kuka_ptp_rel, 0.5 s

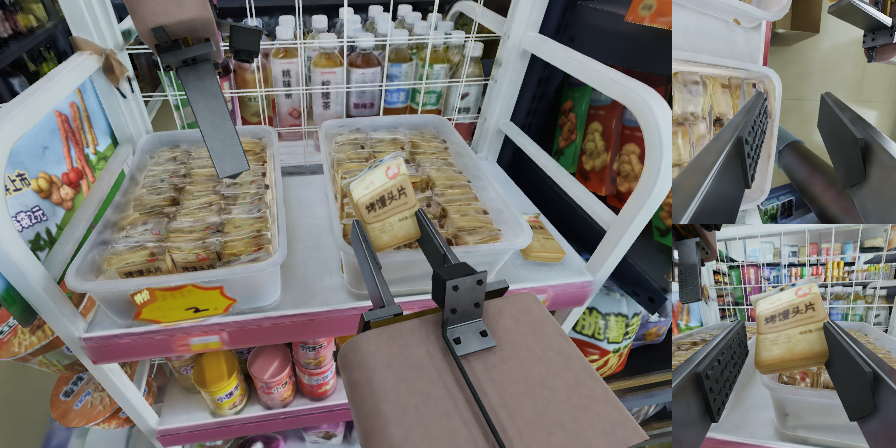R joints -71 52 41 -88 -2 -29 42, 482 -126 137, 56 82 12, 83 -56 -3, 49. L joints -142 -98 141 -84 -59 96 -38, 433 10 182, -12 -47 -87, -51 -72 46, 34. Camera 275 -234 345, 59 48 -65, 63 -78 0

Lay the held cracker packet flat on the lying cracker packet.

R: PTP_REL {A1 31.00, A2 -3.12, A3 -25.11, A4 5.52, A5 1.02, A6 20.22, A7 19.97}
R: GRIP(46.1)
L: PTP_REL {A1 2.91, A2 -0.01, A3 21.32, A4 -15.43, A5 19.82, A6 4.26, A7 -11.22}
L: GRIP(34.3)
